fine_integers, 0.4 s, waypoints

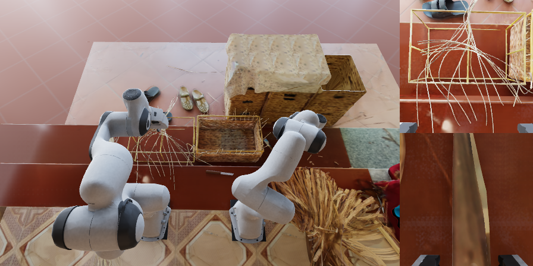R 493 -685 13, -1 2 -100, 98 -19 -1, 47. L 329 250 447, 1 -2 -100, 1 -100 2, 78. Camera -181 -9 1385, 47 1 -88, 1 -100 -1
49278,-68536,1341,-24103,-19877,-77,4690,32856,25030,44697,31249,153,116,7766

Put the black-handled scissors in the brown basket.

49264,-68686,1131,-24149,-19983,-13,4787,32851,25030,44692,31248,153,113,7766
